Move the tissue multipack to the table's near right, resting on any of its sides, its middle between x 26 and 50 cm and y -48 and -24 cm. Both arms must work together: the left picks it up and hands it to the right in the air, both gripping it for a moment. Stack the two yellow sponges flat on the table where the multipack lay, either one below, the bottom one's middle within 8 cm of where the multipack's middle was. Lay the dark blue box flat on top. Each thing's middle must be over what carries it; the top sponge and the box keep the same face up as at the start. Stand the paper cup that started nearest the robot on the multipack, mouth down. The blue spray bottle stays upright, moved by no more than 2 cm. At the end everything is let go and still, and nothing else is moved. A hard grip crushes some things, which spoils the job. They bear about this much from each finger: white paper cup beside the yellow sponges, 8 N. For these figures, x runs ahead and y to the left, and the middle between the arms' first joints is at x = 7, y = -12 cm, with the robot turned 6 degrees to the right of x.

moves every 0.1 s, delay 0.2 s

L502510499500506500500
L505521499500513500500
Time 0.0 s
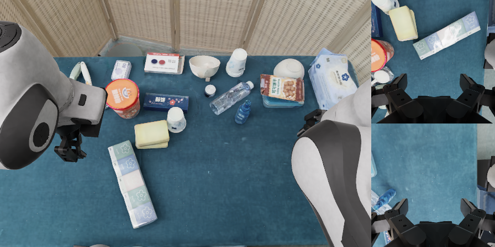C568 R567641287499600500489500401085e556558169 L442644299498600497492497400085e432557183

L509538498501521499500
L510546499501527499500
L510550498501528499500
L510549499501528499500
L510550499501529498500
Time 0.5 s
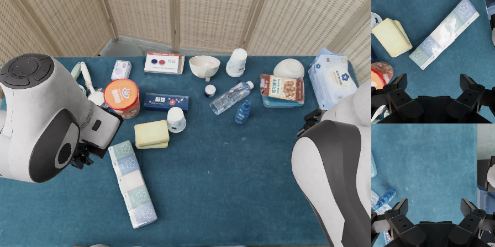C568 R567641287499600500489500401085e556558169 L445660297498600498457498410085e429556188

L510551499500529498500
L508551499500528499500
L507550500501528499500
L504539501501521499500
L501528501501513499500
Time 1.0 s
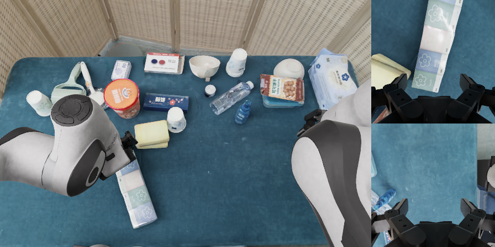C568 R567641287499600500489500401085e556558169 L451686296499600499416499446085e429551206

L500511503501506499500
L500503501
hold
hold
hold
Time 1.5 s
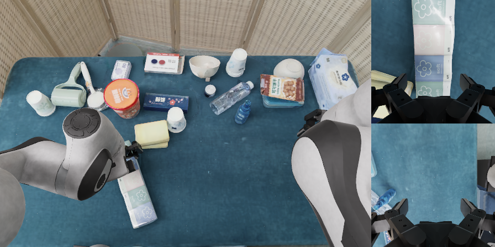C568 R567641287499600500489500401085e556558169 L451696296500600501408501461085e432550221

hold
L500510500
L500520500
L500530501
L500531501500501500500
L500526502
L500523503
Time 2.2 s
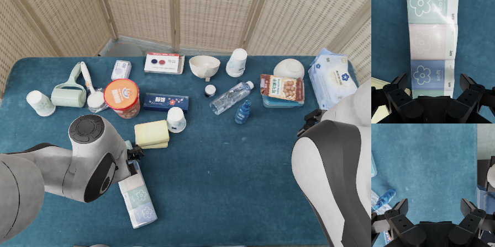C568 R567641287499600500489500401085e556558169 L451705296501600500408501462085e436550230

L501513502500500500460
L501505501500500500460
L501498501500500500460
L500499500500500500460
L500501500500500501460
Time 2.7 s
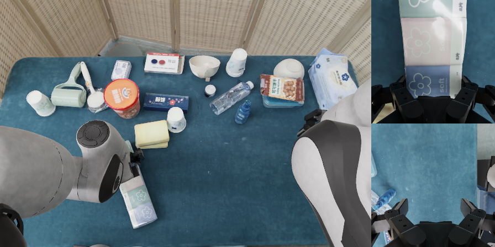C568 R567641287499600500489500401085e556558169 L451712296501600500407501462069e442553242

L500501500500500500460
L500501500500500500460
hold
hold
hold
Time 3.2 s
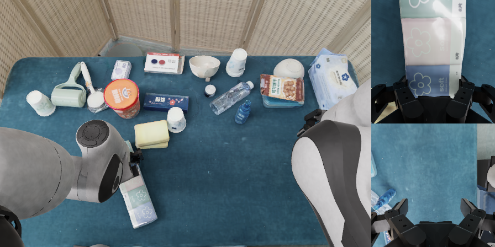C568 R567641287499600500489500401085e556558168 L451712296501600500407501462065e441553241

R487505500500501502500 L500489499500497500490
R474511500501503504500 L500477498500494500490
R455521500502504506500 L505464493500486500490
R446527500502505508500 L510461487500478500490
R442532500501506508500 L522464487500475500490
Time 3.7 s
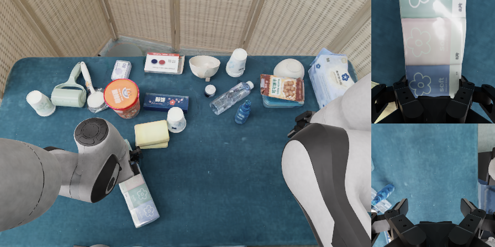C568 R559644287494600501486500401085e557558169 L452706296500600500411501455065e438552234

R444533501501506508500 L531466490500474500490
R447536502502505507500 L544472500500475500490
R450539502502505507500 L552476507499475500490
R466535502501504505500 L555484512499475500490
R481529504501502504500 L552489514499475500490
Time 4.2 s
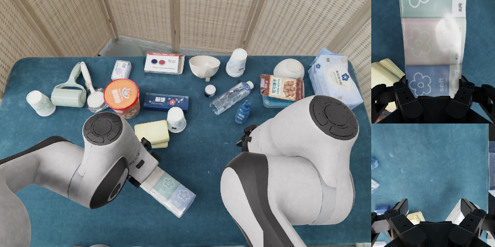C568 R530661287481598505477500403085e559556174 L467689292500600501442501419065e431550212

R495513503 L537494511500482500490
R498503500 L525496508499488500490
R499498500 L510497503499493500490
L504497501
L500498499
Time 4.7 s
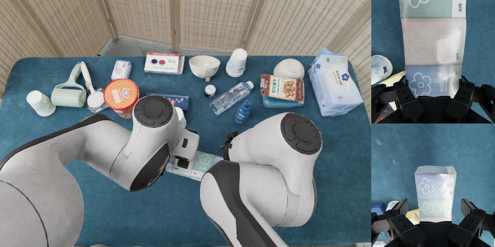C568 R523670288476597507474500403085e560553182 L487686298500600500473500404065e439550220

L499498500
L500498500
L500498500
L500498500
hold
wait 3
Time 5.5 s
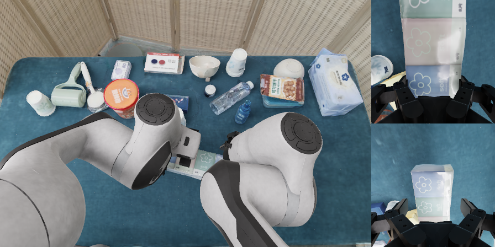C568 R523670288476597506474500403085e560552184 L487685298500600500474500404065e439550220

R497510502
R493519504500499500500
R491528505
R492528504
R493525503
R494523502
R497512501501499500460
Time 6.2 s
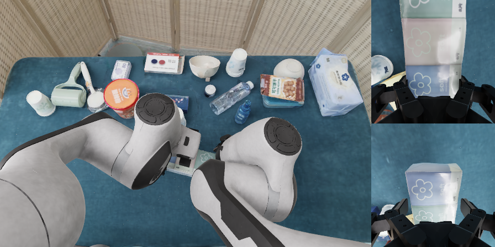C568 R519681289476597505475499403085e558550195 L487685298500600500474500404065e439550220

R499502501501499500460
R500497501500500500460
R501499500500500500460
R501500500500500500460
R501500500500500500460
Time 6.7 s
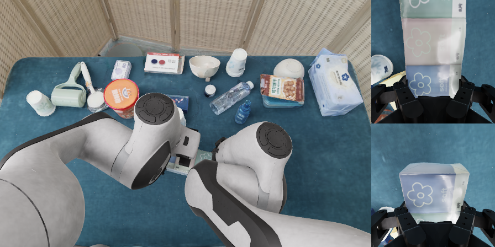C568 R518685290476597506475499403066e557550202 L487685298500600500474500404065e439550220

R501500500500500500460 L501500499501501500520
L501500499501501500520
L501500499500501500520
L499500500500499500513
L499487501
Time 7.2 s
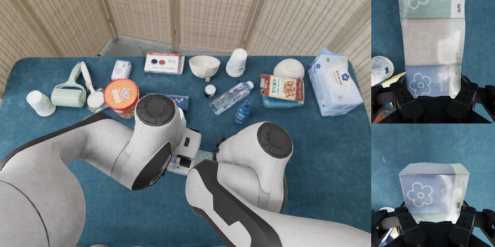C568 R519686290476597506475499403066e557550202 L487685298500600501473501404076e438550219

L499474501
R514502500 L492456500499498501500
R528505498500499500490 L485450499499497500500
R551510496500498500490 L468451503500495500500
R560512495500497500490 L457455505500494500500
